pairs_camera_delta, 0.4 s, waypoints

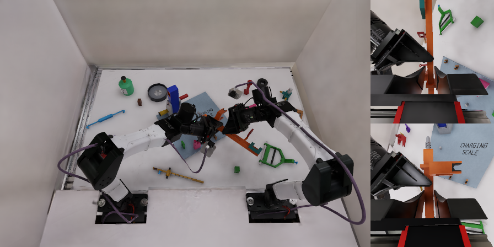R 162 23 873, -76 17 63, 56 -30 77, 24. L 136 16 877, 93 17 32, -33 77 54, 27. Camera 950, -1 -50 -87

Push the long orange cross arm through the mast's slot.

R: position x=-1 y=-2 z=-4 rotation rx=+0.6 ry=-0.7 rz=+0.0 grip=-24 | L: position x=-24 y=+10 z=-27 rotation rx=+0.1 ry=+0.1 rz=-0.2 grip=+1
